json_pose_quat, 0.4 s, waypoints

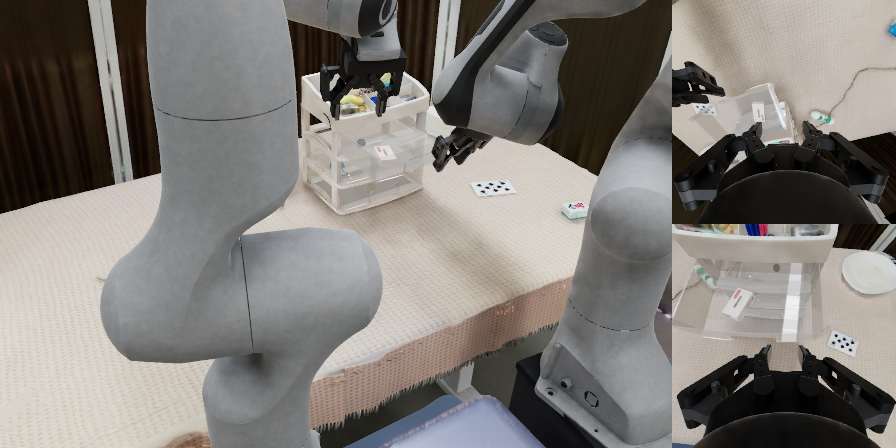R 422 -262 148, 49 7 -87, 15 -99 0, 42. L 482 -99 252, 23 -4 -97, 21 98 1, 67. Camera -454 363 734, 75 -34 -57, -41 -91 0
{"right": {"position": [0.422, -0.262, 0.148], "rotation": [0.020, -0.964, -0.073, -0.254], "gripper": 0.042}, "left": {"position": [0.482, -0.099, 0.252], "rotation": [0.119, 0.106, 0.987, -0.009], "gripper": 0.067}}

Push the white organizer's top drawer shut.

{"right": {"position": [0.411, -0.231, 0.144], "rotation": [0.019, -0.962, -0.070, -0.264]}, "left": {"position": [0.461, -0.037, 0.262], "rotation": [0.112, 0.118, 0.987, -0.015], "gripper": 0.085}}
